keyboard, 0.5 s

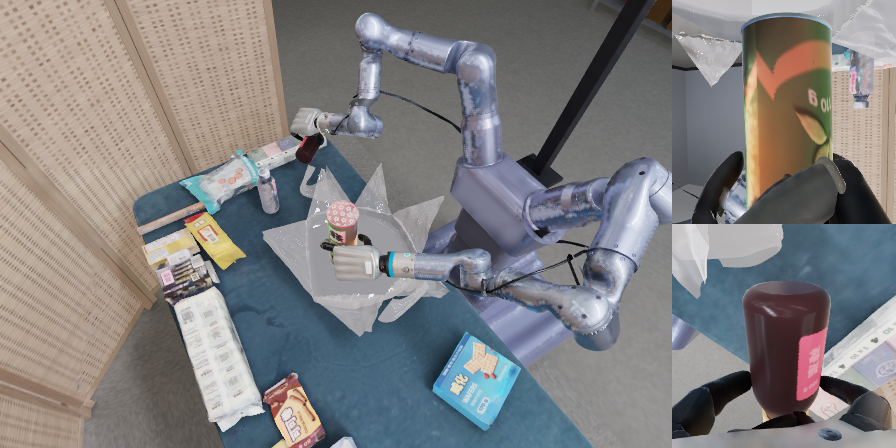R -82 867 930, 14 98 11, -93 10 34, 52, tips -17 94 122, -36 138 139, -36 84 91, -54 79 83, -68 78 71. L 20 800 515, -17 26 95, -98 0 -18, 68, tips 19 87 129, 32 145 143, 30 73 86, 44 80 72, 60 82 59. Camera 1007, 0 82 58, 100 0 0

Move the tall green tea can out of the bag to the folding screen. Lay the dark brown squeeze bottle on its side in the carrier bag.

R> a32 r80 s94 q24 l3 x45 L> d32 r31 s121 q16 x44
